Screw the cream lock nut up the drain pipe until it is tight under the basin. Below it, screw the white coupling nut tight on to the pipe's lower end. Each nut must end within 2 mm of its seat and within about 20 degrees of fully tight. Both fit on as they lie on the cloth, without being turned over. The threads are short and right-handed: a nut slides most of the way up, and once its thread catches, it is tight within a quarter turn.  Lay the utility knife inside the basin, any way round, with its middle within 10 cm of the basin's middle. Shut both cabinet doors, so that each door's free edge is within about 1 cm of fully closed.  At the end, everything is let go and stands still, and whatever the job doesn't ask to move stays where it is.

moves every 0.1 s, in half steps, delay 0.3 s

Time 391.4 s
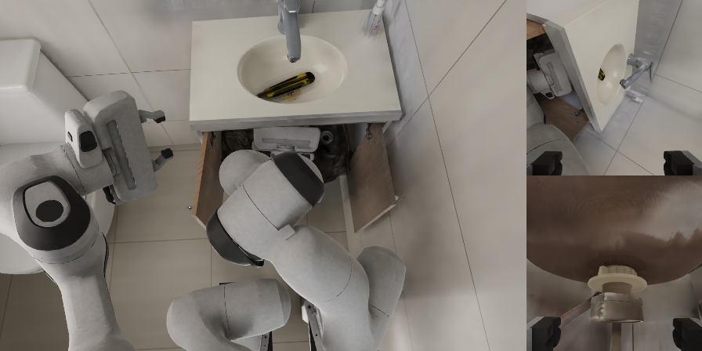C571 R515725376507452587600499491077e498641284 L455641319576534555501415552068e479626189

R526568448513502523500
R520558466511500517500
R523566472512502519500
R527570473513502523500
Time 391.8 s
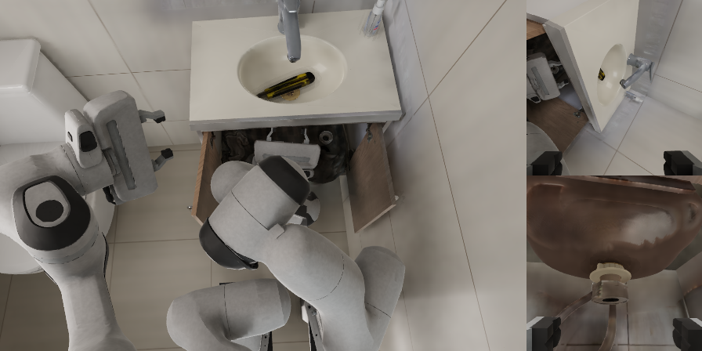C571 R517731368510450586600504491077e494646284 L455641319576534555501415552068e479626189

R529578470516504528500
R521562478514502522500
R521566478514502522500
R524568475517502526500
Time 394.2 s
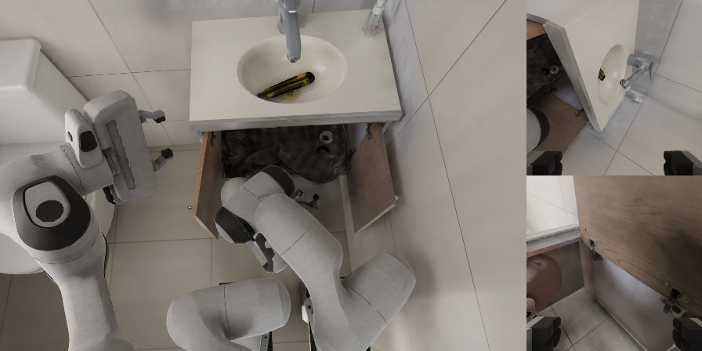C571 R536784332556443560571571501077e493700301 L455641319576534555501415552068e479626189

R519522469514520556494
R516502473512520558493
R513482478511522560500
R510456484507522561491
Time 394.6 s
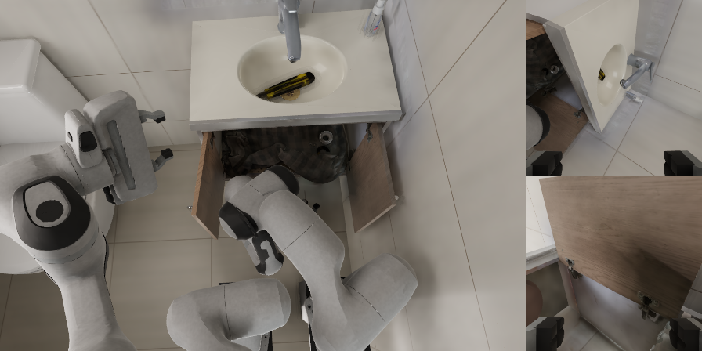C571 R540791323571451551555584504067e496701304 L455641319576534555501415552068e479626189

R507436485504524562500
R505416489502524564491
R505402489502524564500
R504390493499522561491 L503504503503506503500
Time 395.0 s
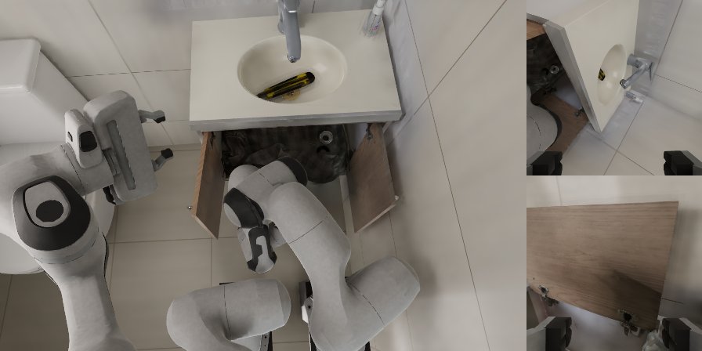C571 R541790318586468541533594504057e501690308 L455641319576534555501415552068e479626189

R503382495497520559500 L505508505505510507500
R505400497497514549500 L505508505506512508500
R505400497498514545496 L506514508510520512495
R505400497496514544500 L506520510513528517495
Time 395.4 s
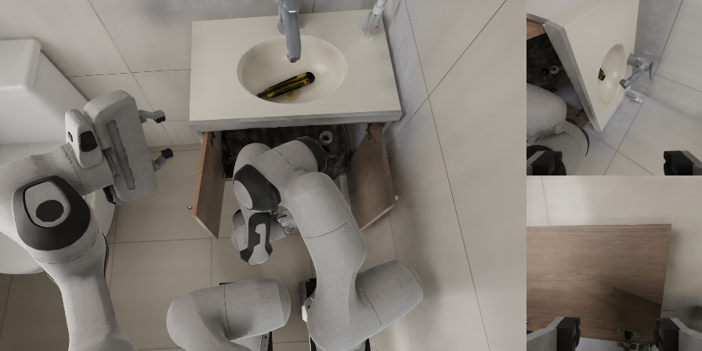C571 R540779316595491529508600502043e510669311 L455641319577534555501414552068e479626189

R502408498493512539500 L504522511513530517495
R502400502495512542500 L504522511514534520496
R501394504494512544496 L502520511514536522495
R501402504495512540500 L498516510514534522500
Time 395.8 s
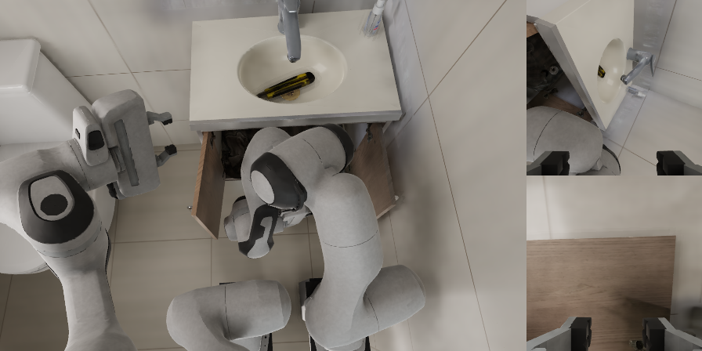C571 R539767314597509520490599503038e520648306 L457644320579535550510412546060e476626190

R503396507499512541491 L498514510513536523500
R503392507501512541500 L496514509513538523496
R505400505502510537500 L496514509512534521500
R505396507504510536496 L495514511514536522495
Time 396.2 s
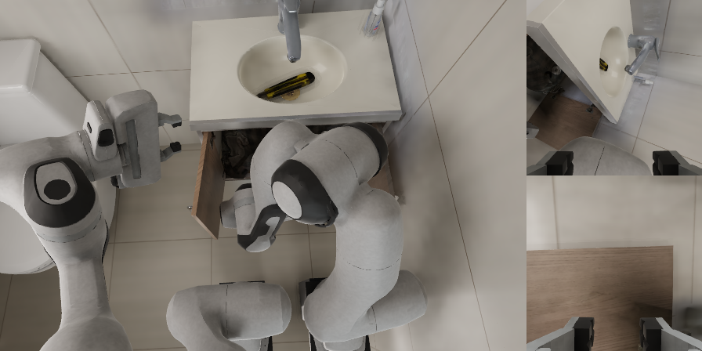C571 R537756313596524512475597504031e528632296 L459646322583537542521410538053e471624193

R506392508506512536500 L495516511515536524500
R507404506507510534500 L494514509513534523500
R506400510511512533500 L494516509513536523495
R506398510513514534500 L494516509513538523495
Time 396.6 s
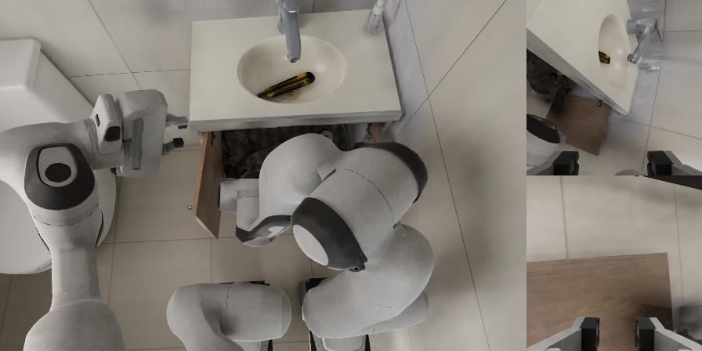C571 R535742313591542500458591509015e534617275 L461649323585543532536410525045e466622198

R508410510512512529500 L494514509512534521492
R509408514515514532491 L493514511514536522495
R509406514517516533491 L493516511515540524495
R511422515516514528500 L492514508512534521500
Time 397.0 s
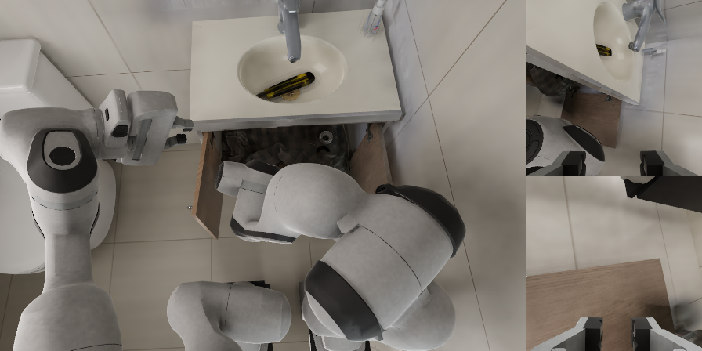C571 R533729313584554492448583518019e538610255 L462651325584548523547413513037e463620202

R508416518518516529500 L492514508513536523496
R504412519522520530500 L494516509515540526495
R504428519518514522500 L492512506512534521500
R501418521519518523490 L492514508512536521500
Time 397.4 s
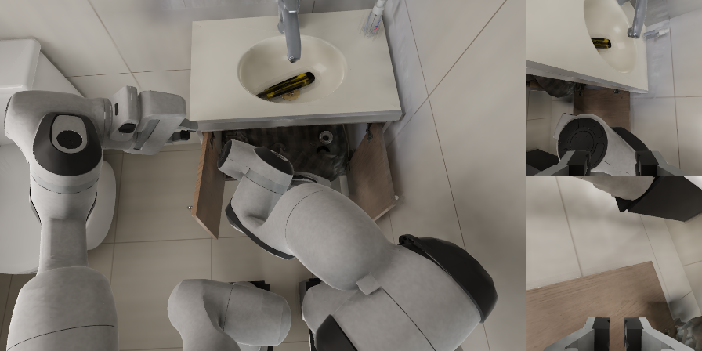C571 R532717314575565486441574531009e540609240 L463654326583554514555417499028e461618207

R500412518522524521490 L492516510513540523496
R500402520523530524500 L493520513516546528495
R499396524528534523500 L495520515518548531495
R499394524530538523500 L496520516518550531493
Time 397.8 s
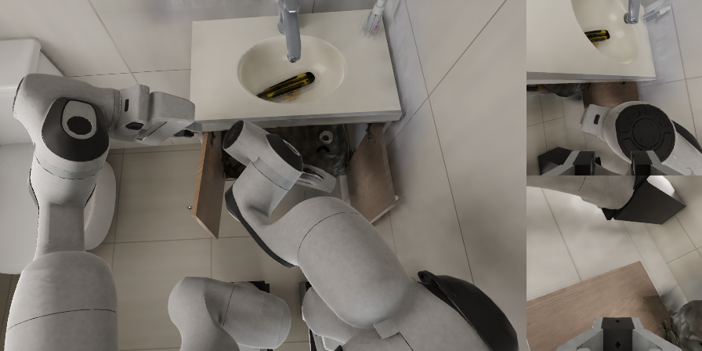C571 R531709316566574484438565544000e542610231 L465656327579560507561422485023e460617210

R499396524530540521500 L495520515518550531495
R503398523530540521500 L495518515518550531494
R505400524530542521500 L495518515520550531500
R517406524532542520500 L496518516520550531495
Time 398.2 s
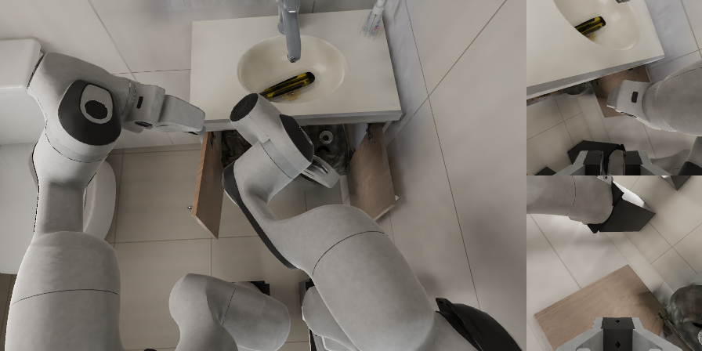C571 R529696319553583482440551561000e544611224 L466659329572570498565433464007e458616215

R526412522533542518500 L498518518520548531500
R551430518533544516500 L498518520520548531500
R571444512532544513500 L499520524522548531500
R591470504531538509500 L496520526522542530500
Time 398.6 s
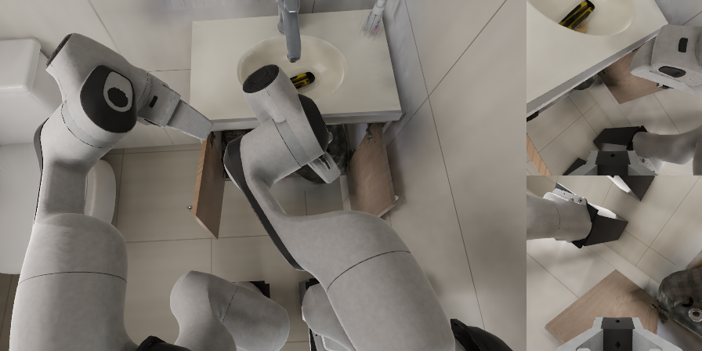C571 R528683322537591484452533581000e545612219 L467663331559580490561447441000e458615219

R602492500530534505500 L496518526519538527500
R607510497529528500500 L495518523517536524500
R583512496525518497500 L494512519512526519500
R585518495524512495500 L493514515513524517500
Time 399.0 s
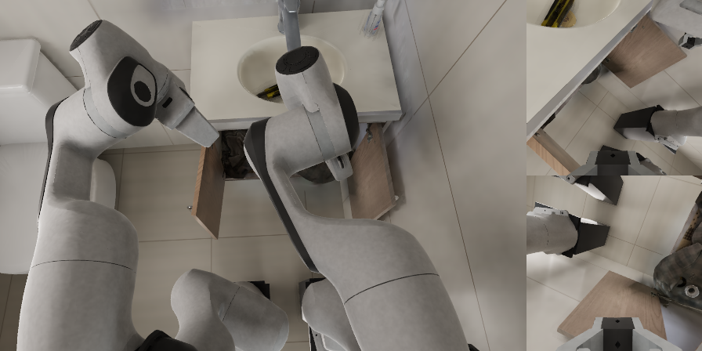C571 R536677324529595487468523592000e546614215 L469666332548587487554459426000e458614221

R590524493523510491500 L491518512514526520500
R604530495523512489500 L491522512516528520500
R587524495521508490500 L492520508513524517500
R590524493521508490500 L489524502513524517500
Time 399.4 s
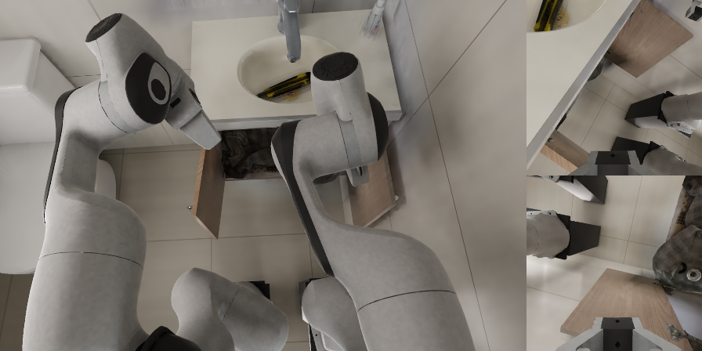C571 R547680323526596490480516597000e546616210 L469668335539591487545469417000e458614222

R592526494521508490500 L484528496514528518500
R602530492521510488500 L483532492516530520500
R586524493519506490500 L486526491513524515500
R586524493519506490500 L477536476514530518500
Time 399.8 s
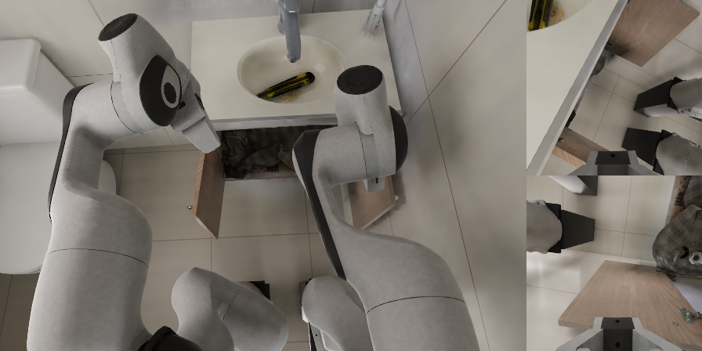C571 R557685322526596492486512598000e545617208 L469670335533594488539475411000e458614222

R590526493519506488500 L465548463518536520500
R573518494517504489500 L469540466516530518500
R563514494515502489500 L463544457517530516500
R552508495515500489500 L454548449517530516500
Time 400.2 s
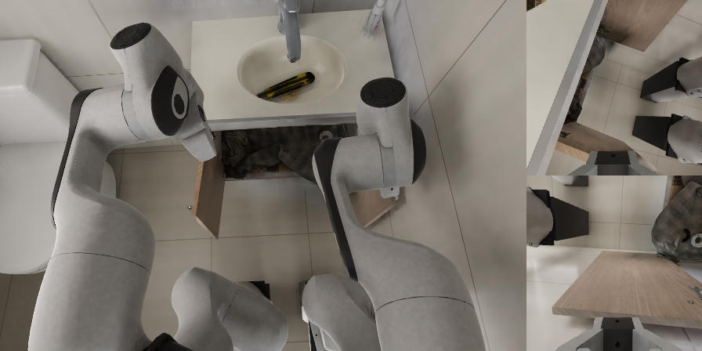C571 R569690322528596495493507600000e544618207 L466676333522597489527483405000e457615219

R550506497515500489500 L447552443517532516500
R542502497512498490500e503512478 L461540456514524511500
R535500498512498490500e503512478 L464536459514522509500
R529498498512496490500 L465532465512522511500
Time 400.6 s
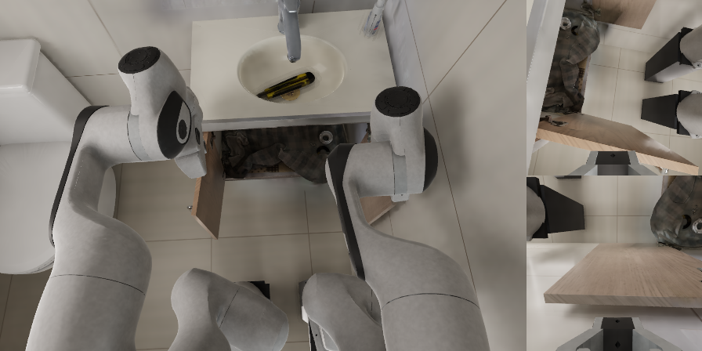C571 R575693321528596496497505600000e544618207 L462682328515598491516489402000e455617213

R524498501512496492500 L464532467512520511500
R522498501510496492500 L467528472510518510500
R520496500510494492500 L471524475510516508500
R518496500510494492500 L472520479508514508500
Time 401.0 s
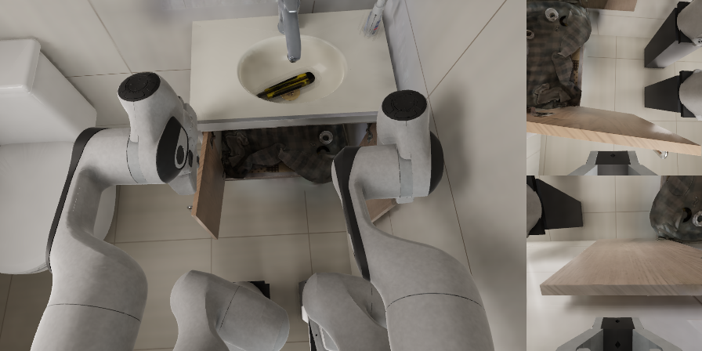C571 R578694320529596496499504600000e544618207 L457688322510599494506493400000e454621206

R518496502510494492500 L475516484509512506500
R518496502510494492500 L474514486509510506500
R518494502510494492500 L476512488507510506500
R513496499508496494500 L476512488506510508500
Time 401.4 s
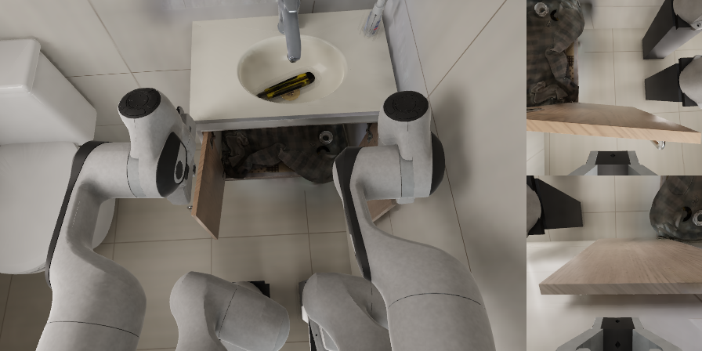C571 R579694320529596496499504600000e544618206 L454692318507600496500496400000e453624201

R507496497507496495500 L476512488506510508500
R503496497 L479510491507508506500
L482508496505506505500
L484504498505504505500
